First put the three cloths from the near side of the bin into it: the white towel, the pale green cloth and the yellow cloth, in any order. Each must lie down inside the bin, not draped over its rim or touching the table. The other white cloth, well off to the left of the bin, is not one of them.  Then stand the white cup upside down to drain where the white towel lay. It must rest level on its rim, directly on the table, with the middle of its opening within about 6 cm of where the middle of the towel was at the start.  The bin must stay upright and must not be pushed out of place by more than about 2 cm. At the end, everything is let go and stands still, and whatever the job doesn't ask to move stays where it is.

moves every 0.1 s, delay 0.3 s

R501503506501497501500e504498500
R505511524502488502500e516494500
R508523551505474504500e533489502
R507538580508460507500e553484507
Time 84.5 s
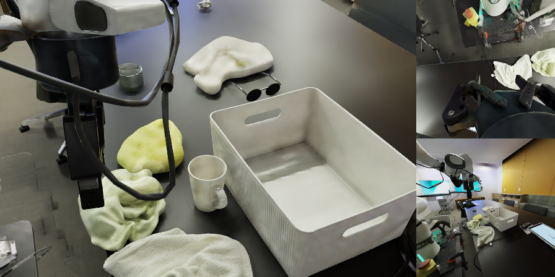C537 R472581334500597475477524594088e367494297

R501553605510450510500e569483516
R490565621510443511500e581484530
R491550589507458509500e564489528
R483554591506456509500e564494539
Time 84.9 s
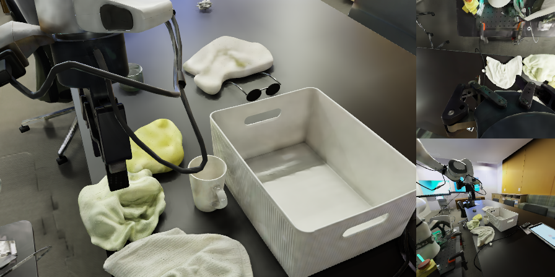C537 R473591357505598483440517578088e378491299

R474557594507453509500e560500548
R462564601508448508500e557506558
R454566594507451507500e550510563
R457560576505459506500e539513559
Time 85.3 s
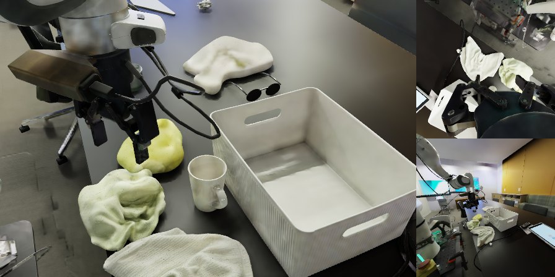C537 R468606382505600491412508548088e393489307

R470543553503471504500e527512545
R486523532502483503500e516508528
R499507518502492502500
R506498509502496501500
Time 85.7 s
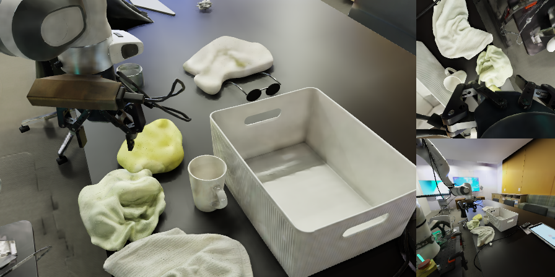C537 R453625405501600498400501505088e405490320

R507494506
R505495505
R502496505
R501497504
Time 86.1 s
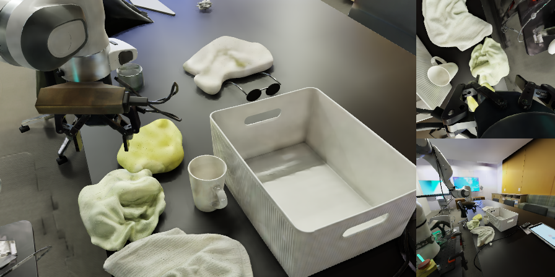C537 R453628408500600499400500499088e408492325

R501498502
hold
hold
hold
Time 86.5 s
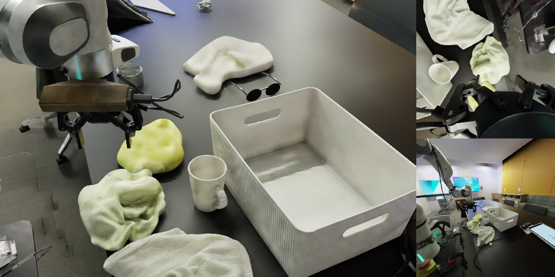C537 R453627410500600500400500498088e408492325

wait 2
R500515500
R501530501
R501544501
R502553501
R502557500
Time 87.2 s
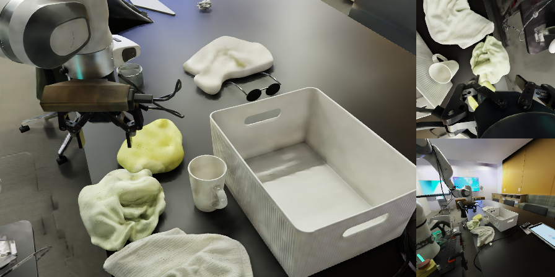C537 R453629410500600500400500498088e410493327

R503556500
R503555501
R503553502
R503551503
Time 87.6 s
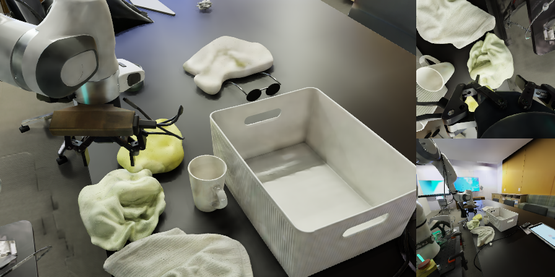C537 R453645410499600500400499498088e416498336

R503549504
R502548505
R501544505
R501540505
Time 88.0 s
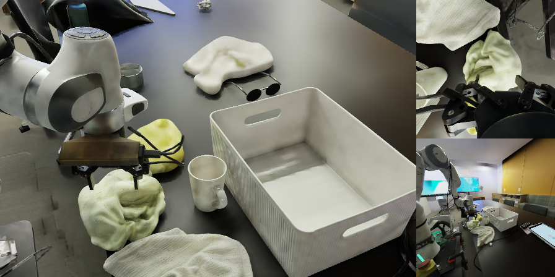C537 R454658409499600500400499496088e421504344

R501527505
R501517505
R501510504500502499460
R500506503500502499460
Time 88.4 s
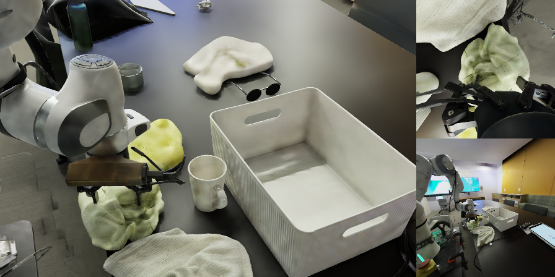C537 R454669409499600500400499496088e425510350

R500504502500502499460
R500505501500501499460
R499505500500501499460
R498505499500501499460
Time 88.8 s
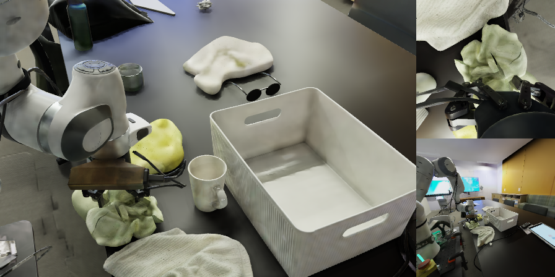C537 R455670411499600500400499497065e426511352

R496505500500501500460
R496504500500501500460
R496504499500500500460
R496504499
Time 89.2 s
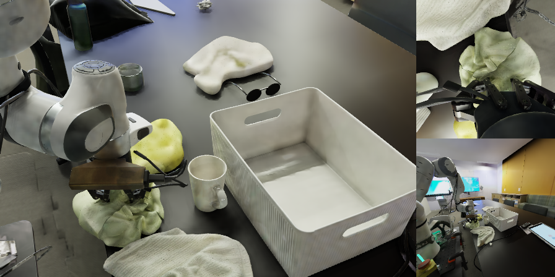C537 R455670411500600500400500498045e426512352

R496504499
R496504499
R496504499
R496482499
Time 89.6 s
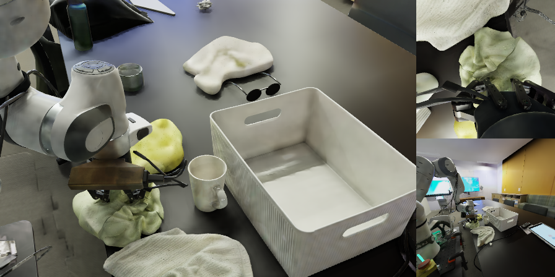C537 R455670411501600500400501498045e426511352

R496461499
R496439499
R496421497
R496430494
R495427490
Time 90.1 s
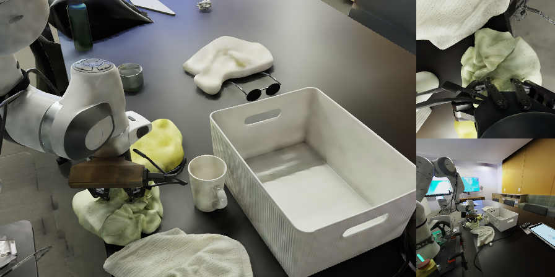C537 R455667412501600500400501498045e425509350

R494426486
R494421486
R495415487
R499412487
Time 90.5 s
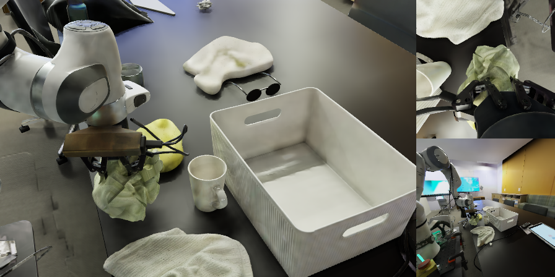C537 R456649414502600500400502498045e418501340

R502412488
R510415491500498502490
R516418494500498503490
R521421497500498503490
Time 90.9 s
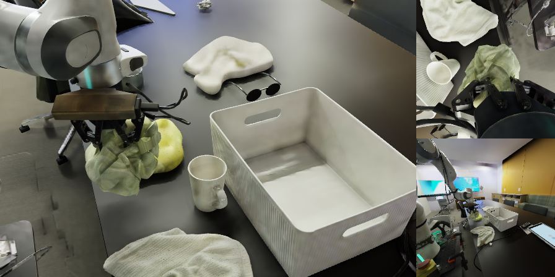C537 R457625413502600500400502500044e410493328

R524424499500497503490
R516444499501497503490
R507464498501497503490
R498481496500497504490
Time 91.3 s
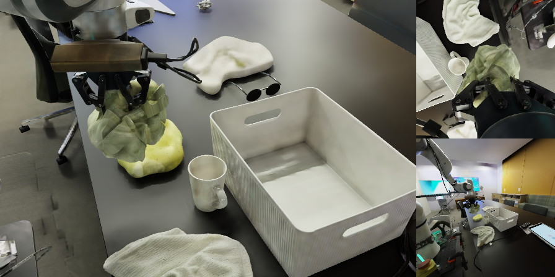C537 R465605413503600499400503501044e406491321

R494489494500497504490
R494490494500497504490
R495490495501497503490
R496490496501497502490
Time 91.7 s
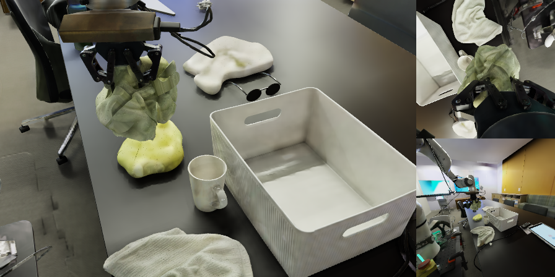C537 R467601414502600499400502500044e406490319

R497491496
R497493497
R498496498
hold
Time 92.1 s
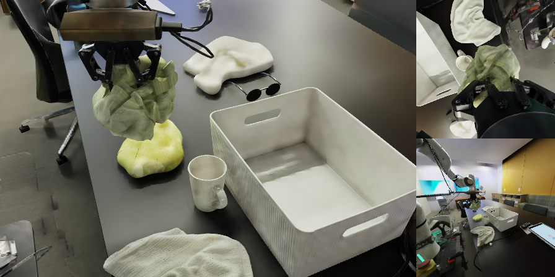C537 R466598413500600500400500498044e405490318

R499502500
R499504499
R500504499
R500503499
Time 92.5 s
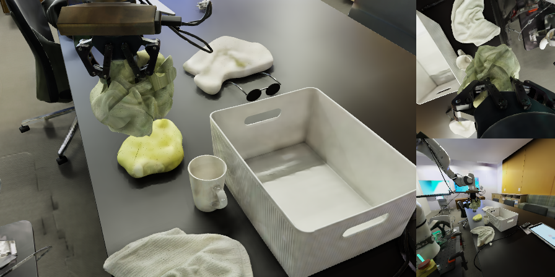C537 R465597413500600500400500497044e404490317

R500502500
hold
hold
R501501502
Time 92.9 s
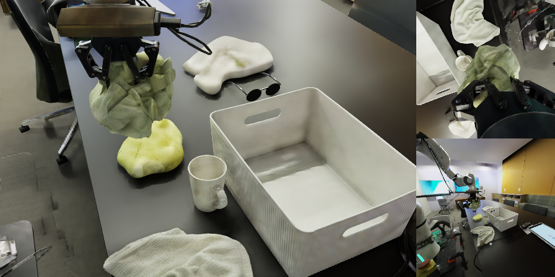C537 R465598412500600500400500497044e404490317

R501500502
R516500505501507499490
R531500508502512499490
R538501509502515499490
R546502513502518499490
R550503516502520499490
R548503517502519499490
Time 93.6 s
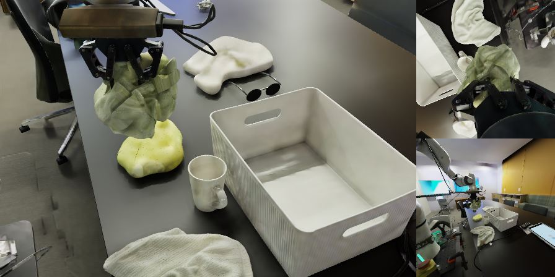C537 R470597412501600501400501504044e406490318

R550503518501519499490
R552503519501520499490
R549503518501519498490
R551503518501519498490
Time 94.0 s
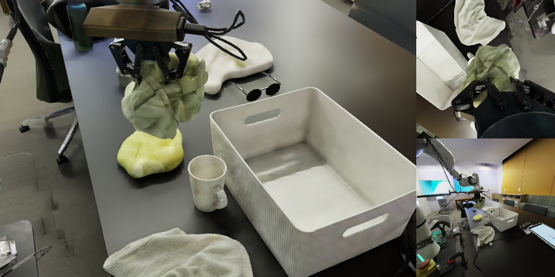C537 R484597414502600504403501524044e411492322

R552504517501520498490
R550504516501519498490
R552504517501519498490
R554504517501520498490
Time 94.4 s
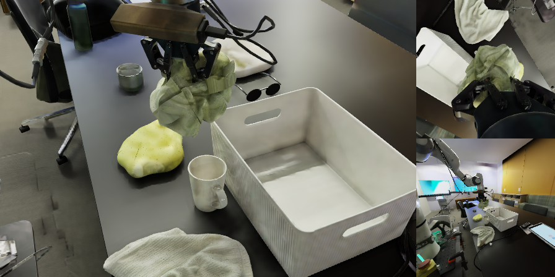C537 R497597417504600506409501541044e417495327

R550504517501519498490
R552504517501519498490
R553504517501520498490
R550504516500519498490
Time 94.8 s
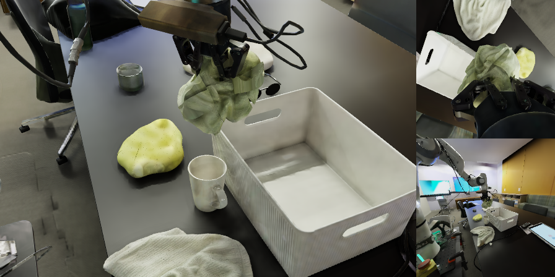C537 R508597419507599508417501555044e423498331

R551505516500519499490
R551505516500520499490
R547505515500519500490
R548506516500520500490
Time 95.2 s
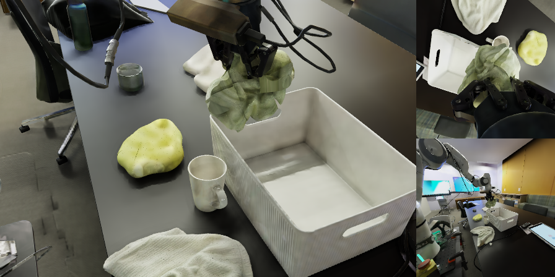C537 R523597422511599509429501571044e430503336

R550508516500521500490
R544508515500519500490
R539520514499516500490
R535531514499514501490
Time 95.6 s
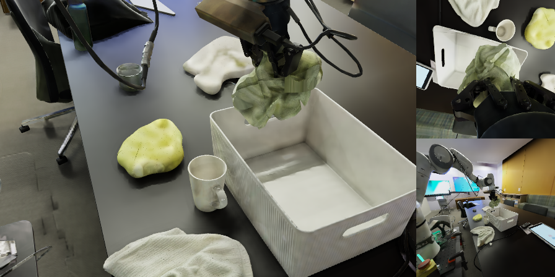C537 R537597424514599510444500583044e436510341

R528532512498511502490
R520540510497508502490
R513544508497505502490
R508549507497503503490
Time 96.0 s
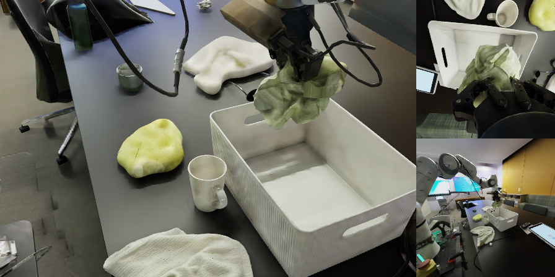C537 R545603425514599509454499589044e442517345

R506537507497502502490
R506538507
R506540507498502501490
R505546507
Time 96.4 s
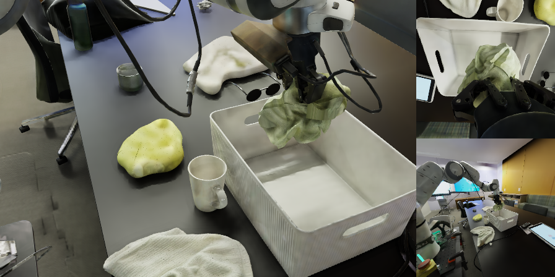C537 R547615425511599507456499590044e446524348

R505537507
R506540507499501501490
R505542507
R505548508498501501490
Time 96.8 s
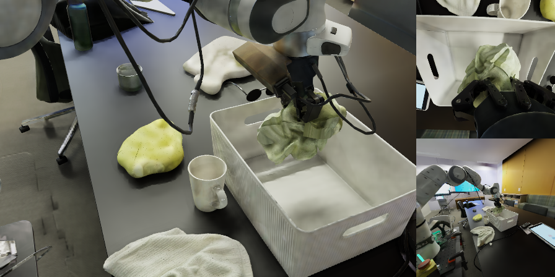C537 R547627425509599505457499590044e449530351

R504538508
R504541509499500501490
R504543509499500501490
R504541508
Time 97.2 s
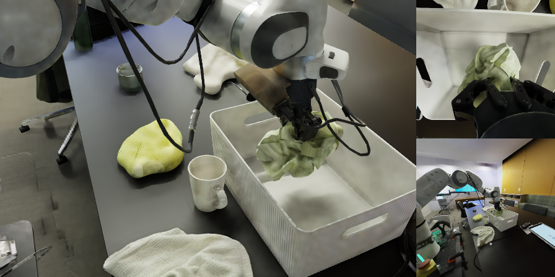C537 R547637425507600504457500590044e451535352

R505543508
R504544508
R504533509500500500540
R503521509500500500540
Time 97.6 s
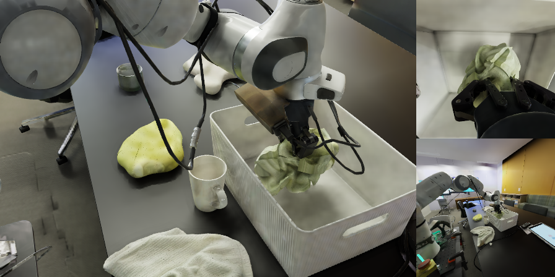C537 R547649425506600503457500590044e453542354

R503511509500500500540
R503505508500500499537
R502504507500500500527
R500506506499500500517
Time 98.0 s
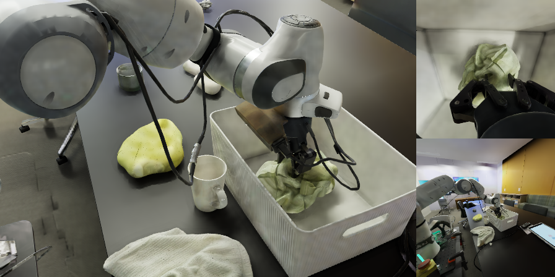C537 R547655425506600503457500590062e455546355

R500507504499500500508
R499506502
R499504501
hold
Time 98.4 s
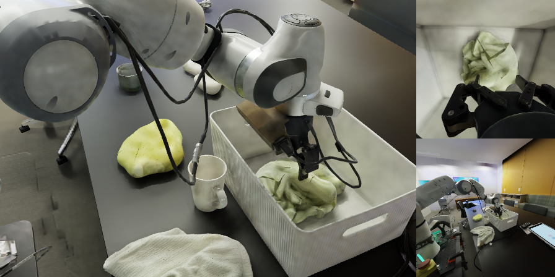C537 R548655427506600504457499590088e455547355

R499498500
R499497499
R499498498
R499499497
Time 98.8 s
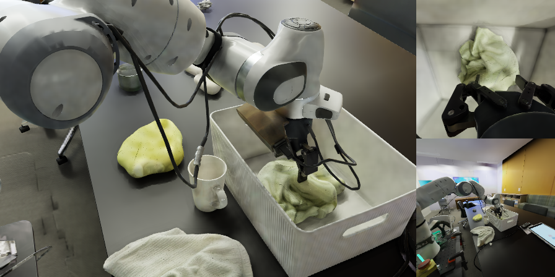C537 R548656428506600504457499590088e455549356

R500475497
R500450497
R498427495
R495413493
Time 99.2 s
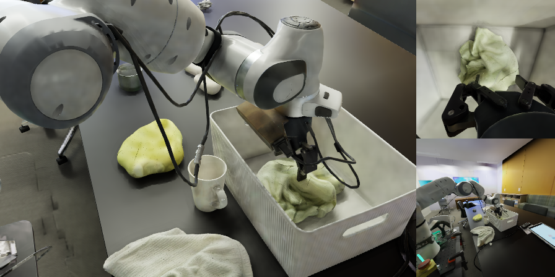C537 R548656428506600504457499590088e455548355

R486412483498500502500
R478417474497500504500
R469426463496500505500
R462433456496499506500
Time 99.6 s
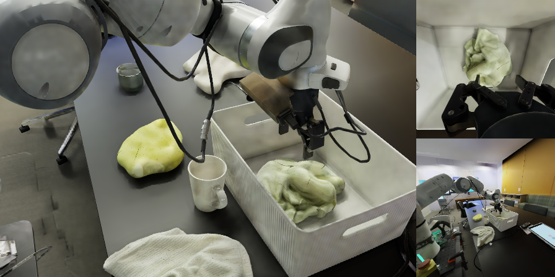C537 R549631428506600504458499591088e452538353

R468456463496499505500
R475476472497498503500
R483493481498498502500
R489503486498497501500
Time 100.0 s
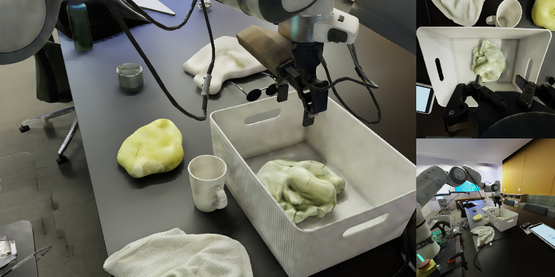C537 R543613422501600501459499591088e448527349

R492505489
R493502491
R495500493
R496498495
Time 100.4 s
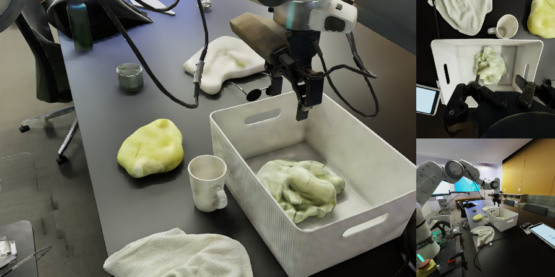C537 R540611419499600500459500591088e445522347

R498499498
hold
R501502501
R502502501
